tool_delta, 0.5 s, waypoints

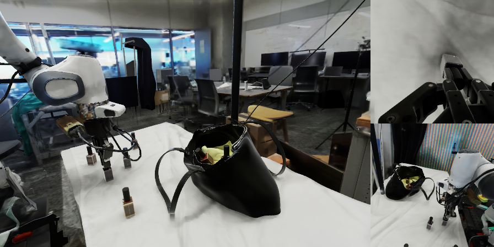R -288 321 566, 0 100 1, -69 -1 73, 17. Camera 389, -1 32 95, 100 5 0

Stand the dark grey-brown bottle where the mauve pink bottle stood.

R502499501500501500529
